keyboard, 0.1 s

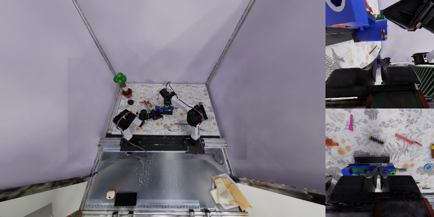R 51 846 543, 3 86 50, 100 -2 -4, 9. L -12 875 418, 91 17 39, 20 -98 -5, 9. Camera 972, 0 87 50, 100 0 0

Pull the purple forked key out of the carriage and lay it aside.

R> f3 x9 L> x9
